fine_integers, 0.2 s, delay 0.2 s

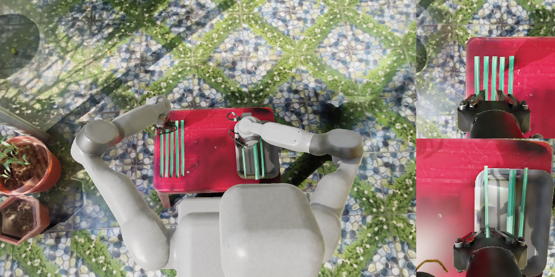R 422 -106 50, 0 0 -100, 5 -100 0, 7. L 502 260 72, -1 0 -100, 4 -100 0, 24. Camera 47 56 1433, 29 0 -96, -2 -100 -1
42238,-10597,4968,31369,775,-77,659,50238,25978,7159,-31406,-649,96,2373

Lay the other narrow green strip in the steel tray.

42214,-12917,4452,31440,318,-79,0,50239,25987,7160,-31400,-644,87,2414
